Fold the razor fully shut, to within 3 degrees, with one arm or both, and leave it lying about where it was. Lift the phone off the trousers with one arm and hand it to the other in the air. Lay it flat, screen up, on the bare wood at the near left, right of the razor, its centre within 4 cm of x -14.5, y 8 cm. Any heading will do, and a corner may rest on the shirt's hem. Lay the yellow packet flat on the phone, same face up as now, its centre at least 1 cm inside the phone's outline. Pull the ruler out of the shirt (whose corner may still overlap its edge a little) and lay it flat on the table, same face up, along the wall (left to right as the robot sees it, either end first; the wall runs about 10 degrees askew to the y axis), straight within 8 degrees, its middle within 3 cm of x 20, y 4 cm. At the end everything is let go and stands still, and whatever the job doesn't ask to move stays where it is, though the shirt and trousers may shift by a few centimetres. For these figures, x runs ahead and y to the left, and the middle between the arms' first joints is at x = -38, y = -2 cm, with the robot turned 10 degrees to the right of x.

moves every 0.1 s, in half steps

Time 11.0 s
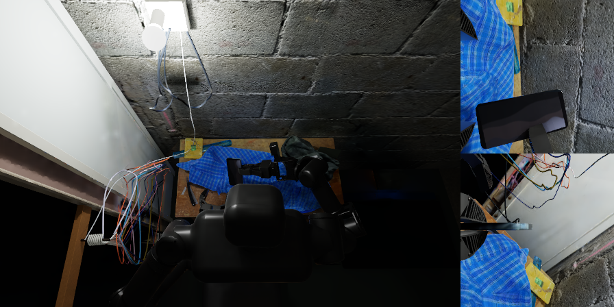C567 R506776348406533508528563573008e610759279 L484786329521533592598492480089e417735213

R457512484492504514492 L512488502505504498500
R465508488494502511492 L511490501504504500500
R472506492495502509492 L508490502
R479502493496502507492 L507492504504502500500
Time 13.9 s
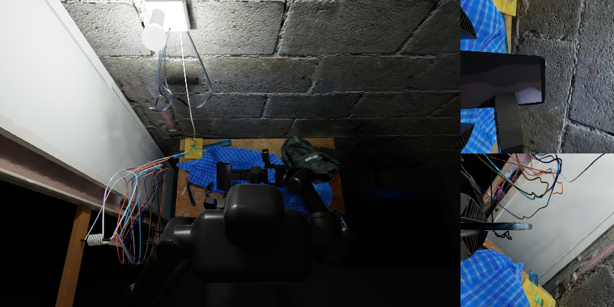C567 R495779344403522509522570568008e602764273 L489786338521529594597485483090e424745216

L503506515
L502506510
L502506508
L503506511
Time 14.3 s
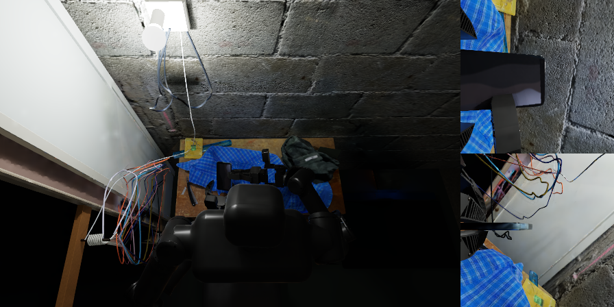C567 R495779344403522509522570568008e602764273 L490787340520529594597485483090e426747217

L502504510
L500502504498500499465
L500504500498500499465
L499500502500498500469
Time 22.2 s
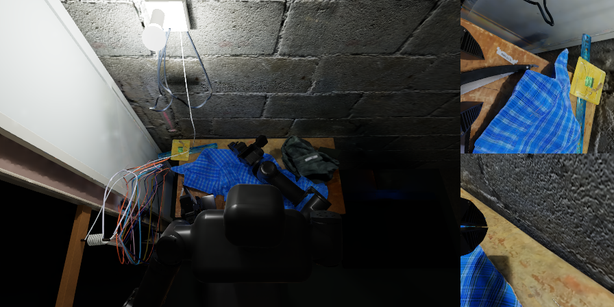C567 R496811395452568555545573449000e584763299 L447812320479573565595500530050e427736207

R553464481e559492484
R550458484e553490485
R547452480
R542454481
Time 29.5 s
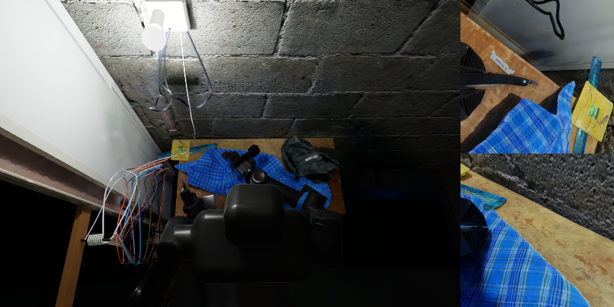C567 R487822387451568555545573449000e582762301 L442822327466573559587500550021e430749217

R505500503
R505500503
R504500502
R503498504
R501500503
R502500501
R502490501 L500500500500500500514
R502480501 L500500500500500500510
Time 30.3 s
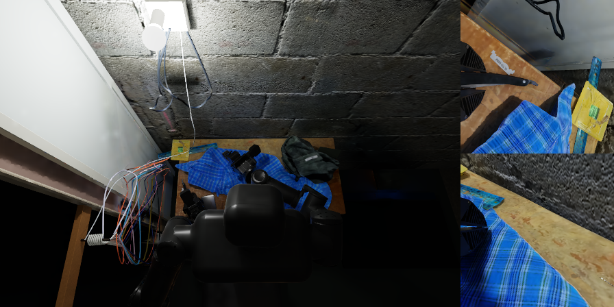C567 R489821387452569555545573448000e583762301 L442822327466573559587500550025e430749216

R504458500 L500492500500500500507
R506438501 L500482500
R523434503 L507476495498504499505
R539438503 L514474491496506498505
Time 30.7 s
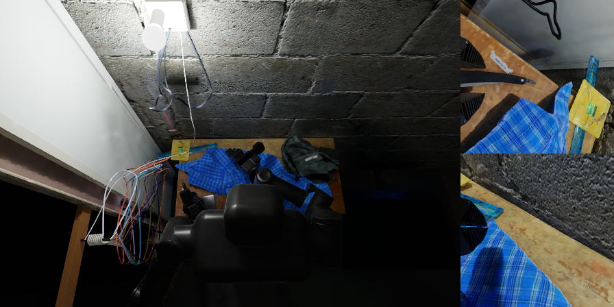C567 R495812387453569555545572448000e589760301 L443818326467574558587500549031e429748216

R540450501 L514476491494504499500
R538452497 L524484485490508497517
R543450496 L535492480487514495516
R550448500 L538496475485516494512
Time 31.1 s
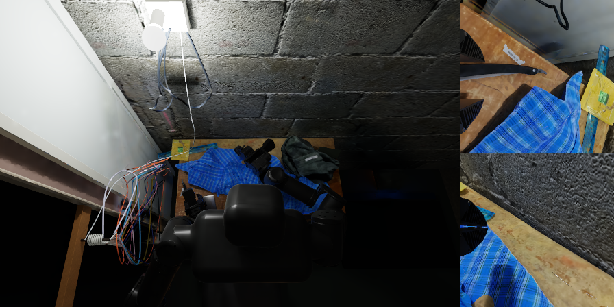C567 R506804387453569555545572448000e599757299 L449816322473580554590501543046e427747216

R523464499 L523496487492508498505
R522462501 L527498483490510497518
R533452497 L547502471483516493517
R541448504e533488486 L547498475483516493513
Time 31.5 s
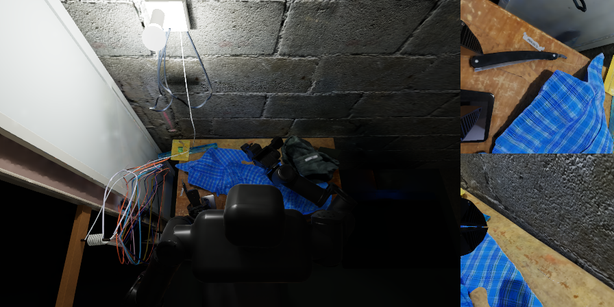C567 R514797387453569555545572448000e607754298 L457817316481586547594502535062e426748217

R525458500e519494485 L550504475483518493520
R516468500 L556512471481520492516
R509476500 L543510480485516494512
R498484499 L532526487488512496509
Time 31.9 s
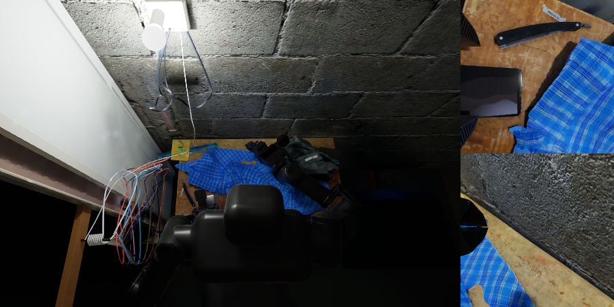C567 R519792387453569555545573448000e610753296 L466819311490592538597501523079e427751221

R490490497 L534546484488510496505e521520511
R490492497 L531546489492506498500e526518507
R489492499 L521536500
R489492499 L522520505
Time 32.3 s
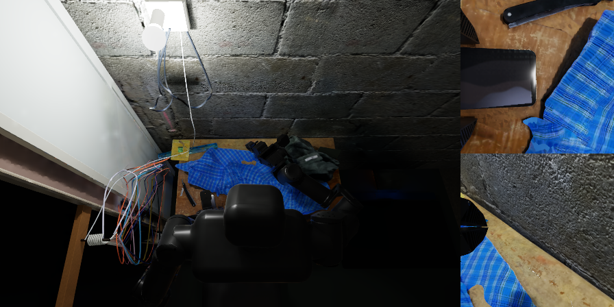C567 R519792387453569555545573448000e610753296 L471826309492594534598501520083e430754222

R491492500 L527510505
R492494498 L524502506
R496496500 L518502505
R497496501 L507502504
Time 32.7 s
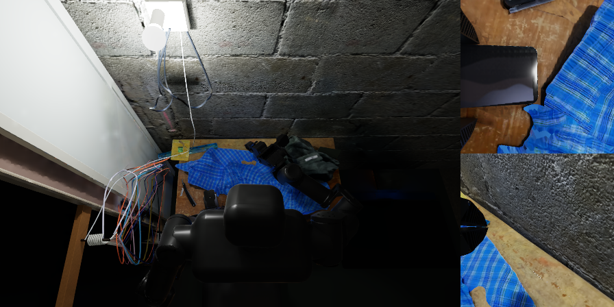C567 R518791387452568555545573448000e610753296 L475827310492594534598501520083e433756224

hold
L500492500
L497484501
L490462506507502499486
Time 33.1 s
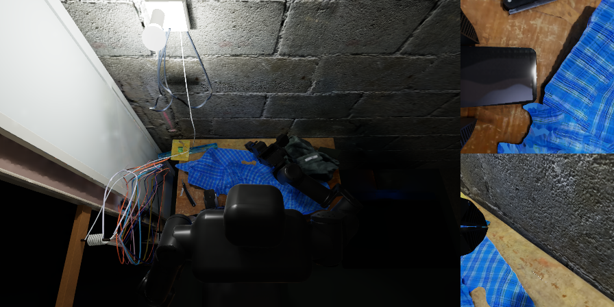C567 R518791387452568555545573448000e610753296 L475825311493594534598500520082e433756224

L483452507511502501486
L485464503508502502488
L493486501504502502466
L497498501502500501470
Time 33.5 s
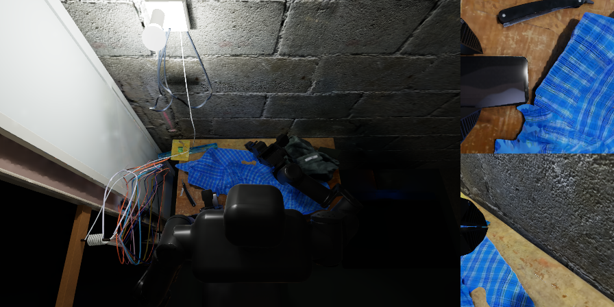C567 R518791387452568555545573448000e610753296 L473819311492592539598500519056e430753222

L499500502500500500477e506500497
L500500500500500500491
hold
hold
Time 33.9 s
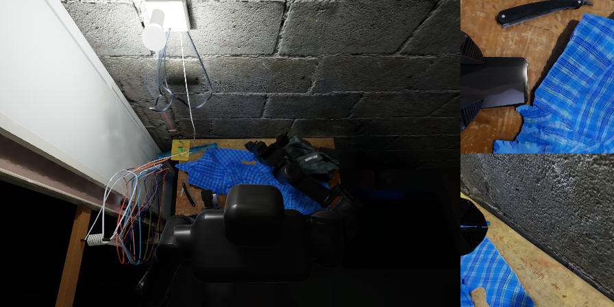C567 R518791387452568555545573449000e610753296 L473819311492592539598500519041e431753221

hold
hold
hold
L494494506504502500487
L488486514510502503487
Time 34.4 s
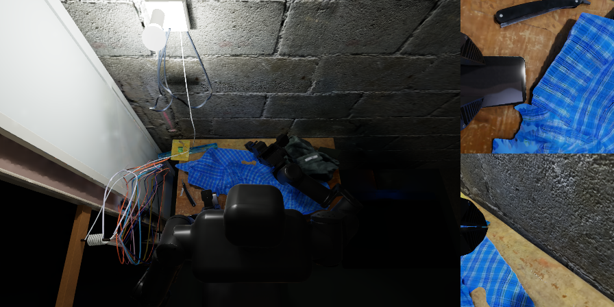C567 R518791387452568555545573449000e610753296 L472818312492591541598500518035e429752221

L471472528518502505490
L467462537525504504500
L469470529520504504500
L480480516512502502500
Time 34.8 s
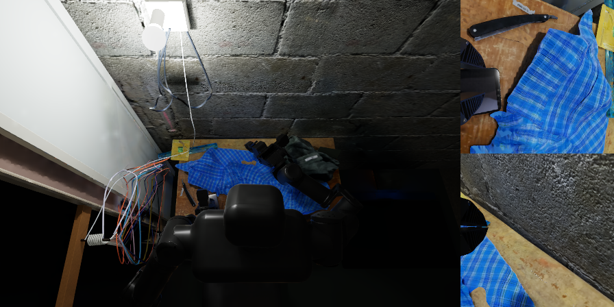C567 R518791387452568555545573449000e610753296 L467812318492584553599500516028e423748220

L486490509506500501500
L495498502
hold
hold
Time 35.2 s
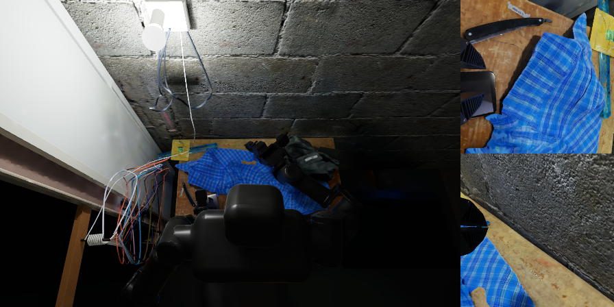C567 R518791387452568555545573449000e610753296 L466811319491583555599500516028e421747220

L496500503e501502503
L489500512503500504500e501502503
L481500524508498506500e503504504
L469500536511496508500e505506503
L464500542513496509500e507508504
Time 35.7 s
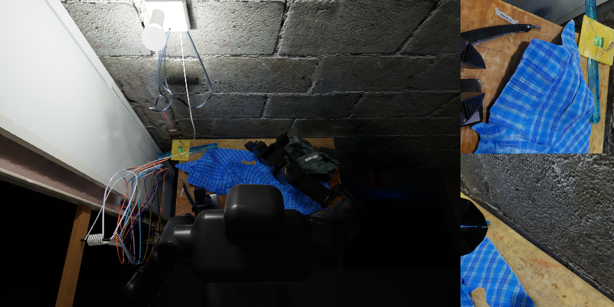C567 R518791387452568555545573449000e610753296 L461811324487579560599504517028e422747220

L452496551518496512500e507508504
L446494559519496515500e509510505
L439490563520496518500e512512507
L435482567524498519500e512512507
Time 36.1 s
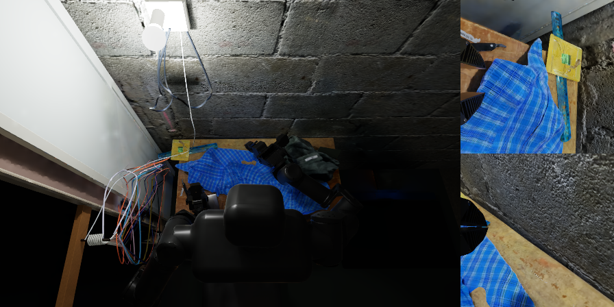C567 R518791387452568555545573449000e610753296 L450808337478567571597512519028e424749221

L433480566524500522500e511512506
L433474566525502525500e511514508
L434470564524504527500e513514509
L437466562522506530500e515516510
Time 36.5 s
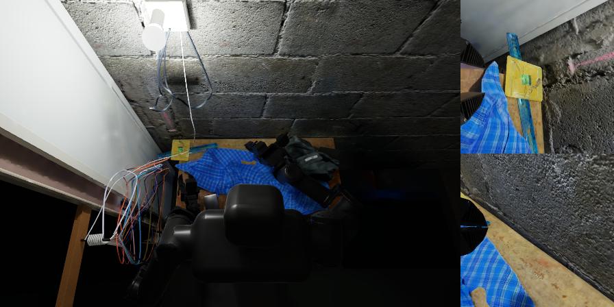C567 R518791387452568555545573449000e610753296 L437802350470547583594527519028e426752222

L441464559521510534500e515516510
L447464556520512535500e515516510
L453468550517512536500e515516510
L461474543511514538500e517516511
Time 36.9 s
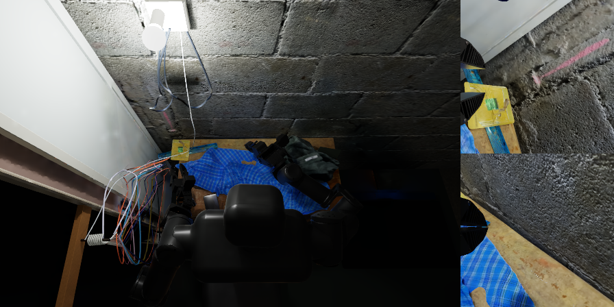C567 R518791387452568555545573449000e610753296 L428794362469527591585550514028e429755224

L469480538507516538500e517516511
L475488534502516539500e516514513
L479496530499518540500e516514513
L484506526495518538500e516514513
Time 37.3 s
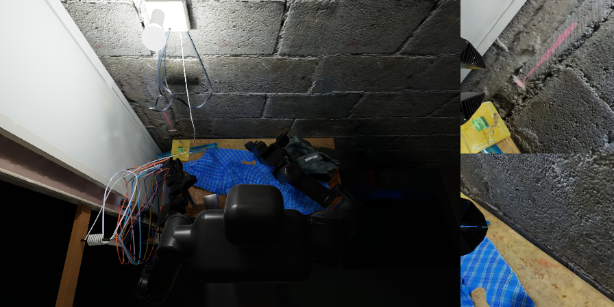C567 R518791387452568555545573449000e610753296 L424791368477518596568573503028e432758227

L483520518490516540500e514514512
L487528516488514539500e513514514
L487536511485514537500e514512512
L487542507482514533500e514512512
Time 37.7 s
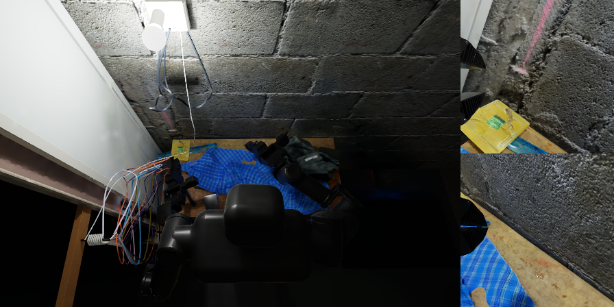C567 R518791387452568555545573449000e610753296 L423797371483521596546588489028e434760229

L483546502480510533500e514512512
L482550499479508530500e512510511
L483548498480508525500e512510511
L482546495481506524500e510508510
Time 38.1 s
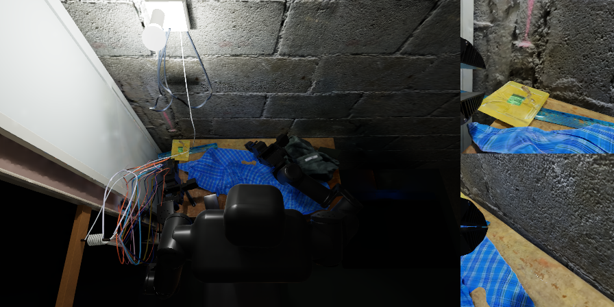C567 R518791387452568555545573449000e610753296 L420808370485533593522593470028e436762231

L481544492482504520500e509508509
L484540492484504517500e508506506
L485530494488502514500e508506506
L488522496493502510500e506504506
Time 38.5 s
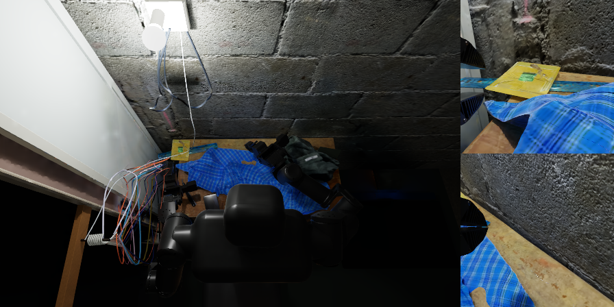C567 R518791387452568555545573449000e610753296 L418815369483541590509591460028e438763232

L492512498495500504500e503502504
L494506499e502502501
hold
hold
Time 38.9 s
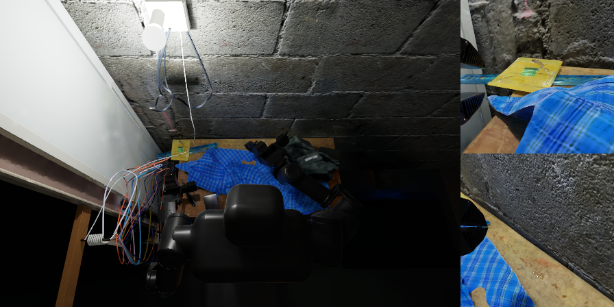C567 R518791387452568555545573449000e610753296 L417816368482542589508591459028e438763233

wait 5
L498506508
L496510516
L492518532e469506533
L490522544e461508547
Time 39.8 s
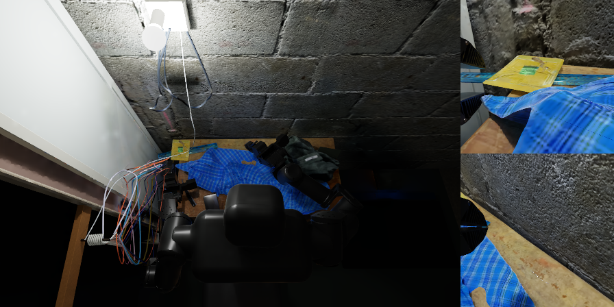C567 R518791387452568555545573449000e610753296 L416819373482542589509591459028e435764237

L492520545
L494518540
L495510527
L498504517
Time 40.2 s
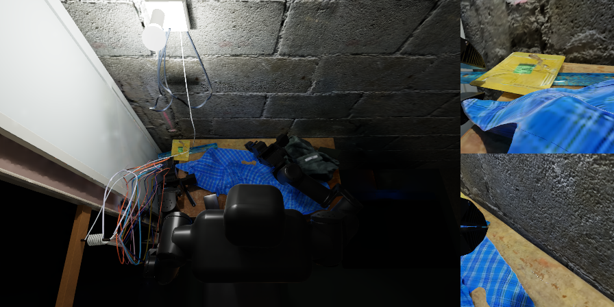C567 R518791387452568555545573449000e610753296 L415822379482542589508591459028e433766244

L498502508e482496508
Le482496504
L500500500500502500471
L500500500500502500471
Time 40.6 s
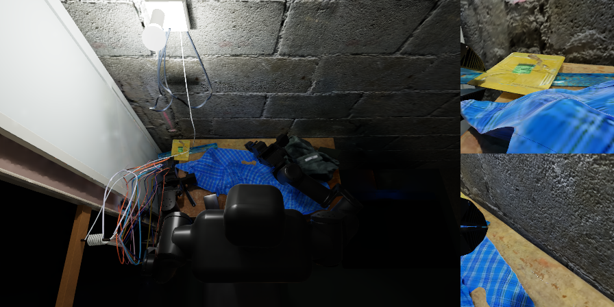C567 R518791387452568555545573449000e610753296 L415823380483542589509591459015e431765245

L500500500500500500480
L498502499500500500490
L498502499500500500490
L498502499500500500490
L498492499503500499490
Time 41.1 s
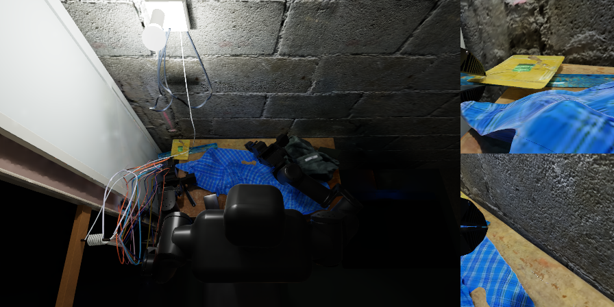C567 R518791387452568555545573449000e610753296 L414822380483541589508591459010e431765245

L500484500506500501490
L498464504514500503490
L498450504520500504490
L499458502516500504491
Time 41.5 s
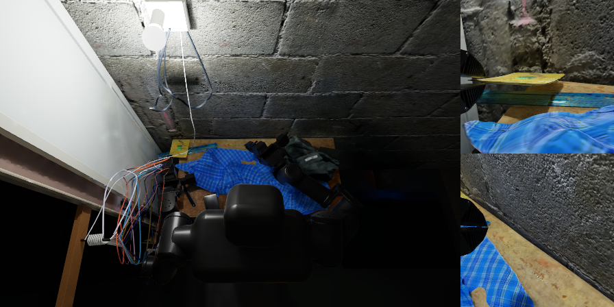C567 R518791387452568555545573449000e610753296 L414816381482532593506595468007e431765243

L500472500511500501493e489494492
L501482503506500501493e488494496
L502492501502502501493
L504494500
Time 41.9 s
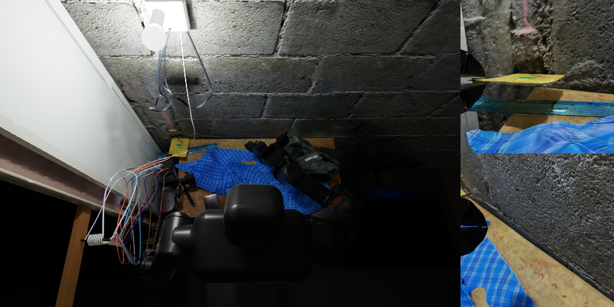C567 R518791387452568555545573449000e610753296 L413813381481529594506596471007e430764243

L502494501
L502494501
L502494501
L502496501
hold
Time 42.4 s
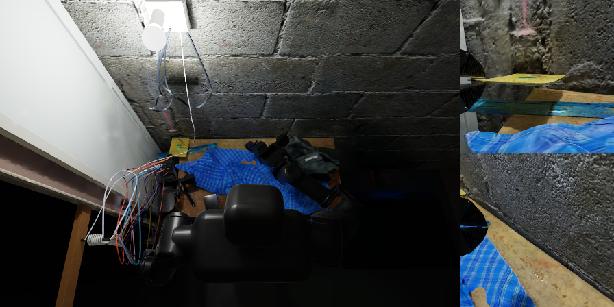C567 R518791387452568555545573449000e610753296 L414813381482529594506596472007e430764242

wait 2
L507486499504500502493
L514474496508500502493
L532458483512500502493
L545448472515500501493
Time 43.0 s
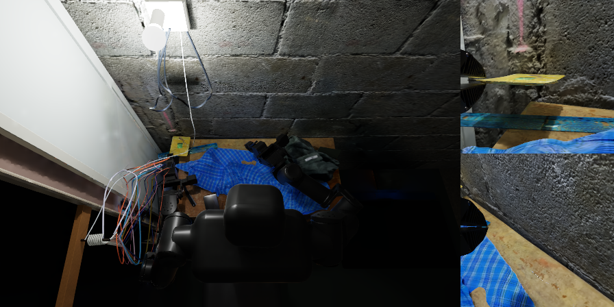C567 R518791387452568555545573449000e610753296 L418805379482521596504598479007e431763239

L550462457511504501493
L545482445506506501493e492472448
L536494446503506499493e485472456
L536500445500508500493
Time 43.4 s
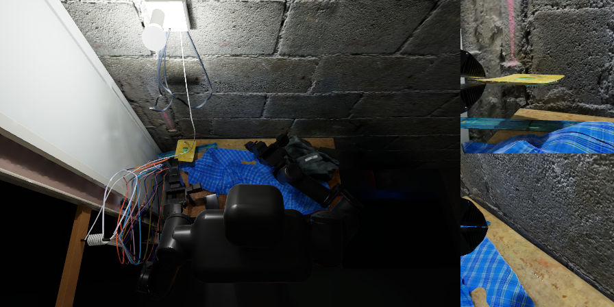C567 R518791387452568555545573449000e610753296 L426801369485516598503599484007e431759229

L535502439500508500493
L538508434498508499493
L538508434497508501493
L538506434497508501493
